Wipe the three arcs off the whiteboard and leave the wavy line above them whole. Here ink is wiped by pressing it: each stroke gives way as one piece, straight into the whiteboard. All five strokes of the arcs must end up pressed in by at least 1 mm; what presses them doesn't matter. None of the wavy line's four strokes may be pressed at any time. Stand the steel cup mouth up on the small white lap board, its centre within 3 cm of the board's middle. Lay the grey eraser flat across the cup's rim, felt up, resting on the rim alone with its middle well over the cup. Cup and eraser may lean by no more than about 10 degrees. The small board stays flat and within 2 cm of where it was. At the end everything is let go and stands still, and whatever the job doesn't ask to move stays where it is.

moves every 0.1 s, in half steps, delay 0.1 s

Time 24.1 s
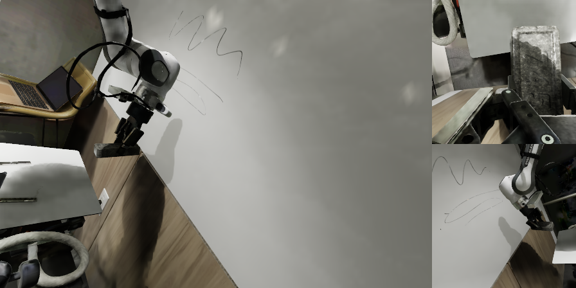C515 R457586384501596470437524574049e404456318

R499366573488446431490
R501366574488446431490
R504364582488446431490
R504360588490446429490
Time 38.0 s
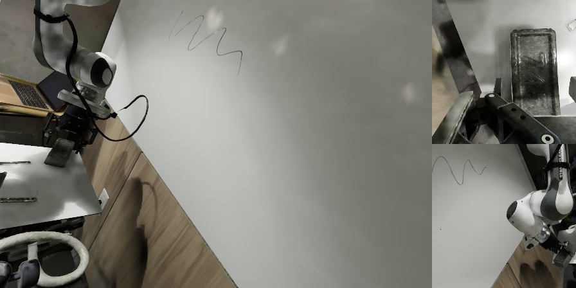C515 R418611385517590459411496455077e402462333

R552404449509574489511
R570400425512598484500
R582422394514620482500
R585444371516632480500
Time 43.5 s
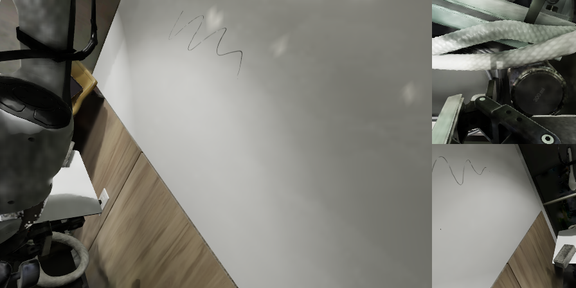C515 R458619299497600502563501578089e411454297

hold
hold
hold
hold
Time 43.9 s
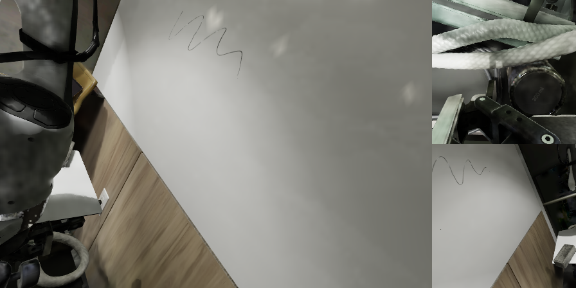C515 R459619299497600502562500578089e411454297

hold
hold
R500500496
hold
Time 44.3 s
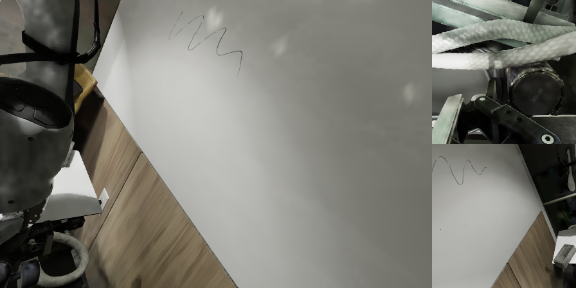C515 R459619299497600502562500579089e411454298

hold
hold
hold
hold
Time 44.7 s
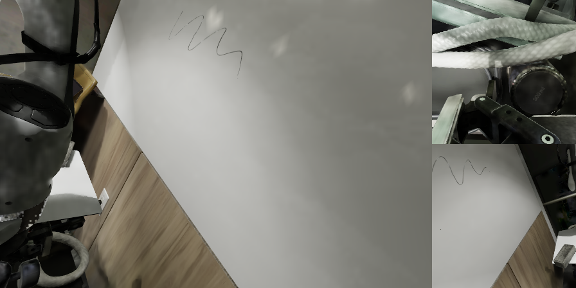C515 R459619299497600502562500578089e411454298

R500500500500500500460
R500498500500500500460
R500498500500500500460
R500498500500500500460
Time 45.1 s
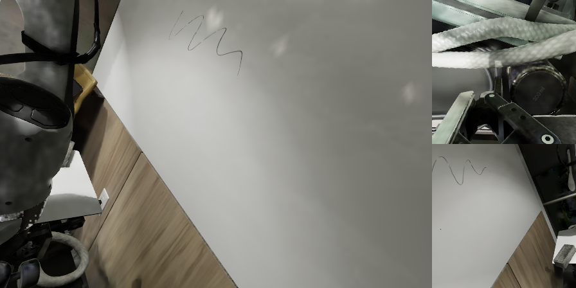C515 R459619299497600502562500578070e411454298

R500498502500500500460
R500498502500498500460
R500498502500500500460
R502496502500500500460
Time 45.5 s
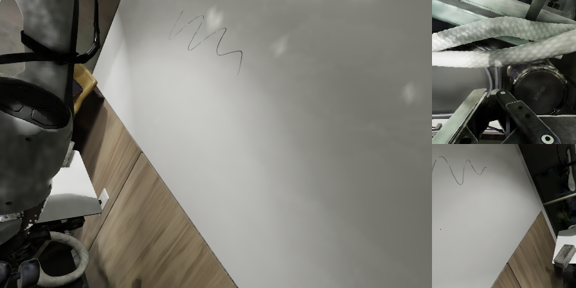C515 R459619299497600502561500579058e411454298

R506494499
R510490499502502498490
R514486500502502496490
R518480502
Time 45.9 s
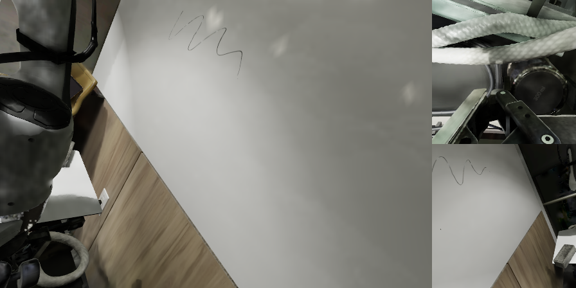C515 R460619298498600501561500579058e411454297

R518474502
R519468504
R521458506502504500490
R525448507502502502490
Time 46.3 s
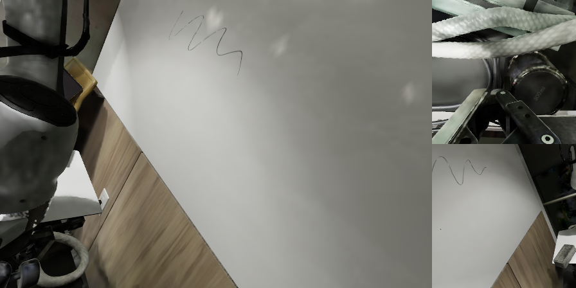C515 R461617298498600500561501579058e409453296

R530436517500502504490
R531430523
R524424535497502506490
R520420548495502509490
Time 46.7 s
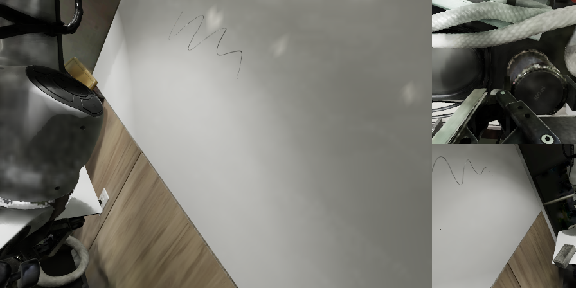C515 R465611300497600500561502579058e402452292

R514422567500496516490
R510426583505492522490
R500438615516482536490
R491450642526472549490
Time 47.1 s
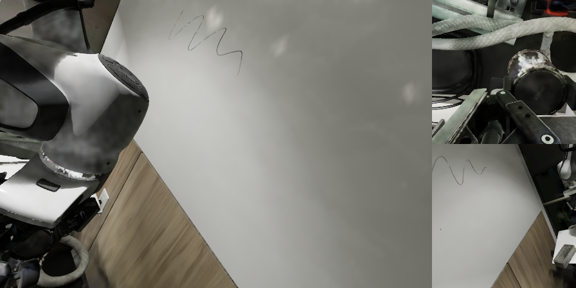C515 R467602307491600499560506580058e395451290

R486462655536466562490
R486478655539464570490
R490496632537468578490
R491510610536472582490
